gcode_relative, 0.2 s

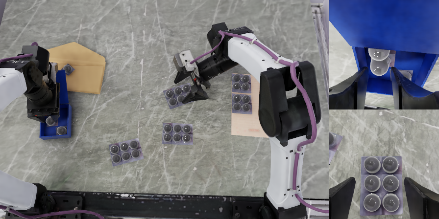R 352 -58 47, -33 80 -50, 93 37 -2, 67. L 255 333 34, 4 14 -99, 13 -98 -13, 30. Camera 15 -10 833, 33 0 -94, 3 -100 1

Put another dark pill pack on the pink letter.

T1 G91 G1 X-0.5 Y-0.4 Z-8.4 A0.0 B0.0 C0.0 S67.8
T2 G91 G1 X0.1 Y0.0 Z11.7 A0.0 B0.0 C0.0 S29.3
